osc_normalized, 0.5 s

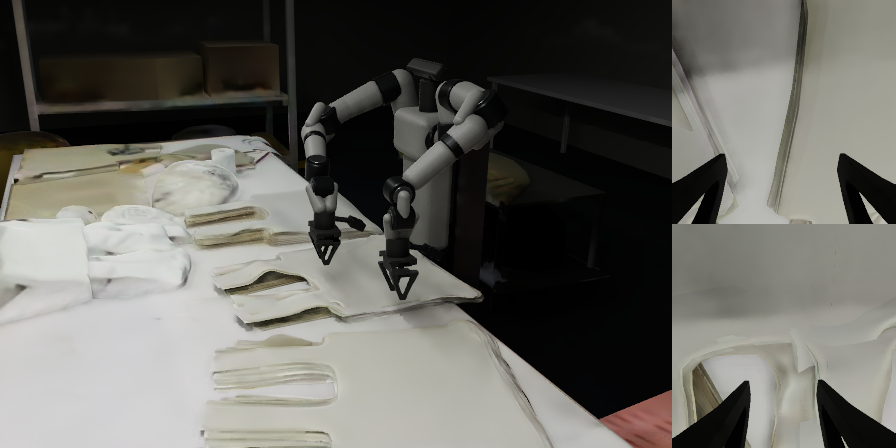R 375 175 113, 1 -1 -100, 8 100 -1, 42. L 268 407 102, 2 13 -99, 13 98 13, 69. Camera 937 1751 820, -33 -88 -34, -94 35 0

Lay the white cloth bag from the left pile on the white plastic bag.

[0.000, 0.002, 0.002, 0.000, 0.000, 0.000, 0.05, -0.016, 0.020, -0.179, 0.006, 0.000, 0.004, 0.06]
